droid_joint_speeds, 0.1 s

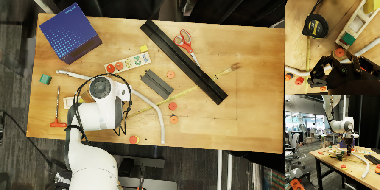R joints 4 28 4 -115 -4 144 55, 601 83 13, 0 0 -100, 70 71 0, 54. Camera 547 -51 1023, 6 1 -100, 12 -99 0

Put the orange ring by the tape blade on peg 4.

[0.00, 0.00, 0.00, 0.00, 0.00, 0.00, 0.00, 0.40]
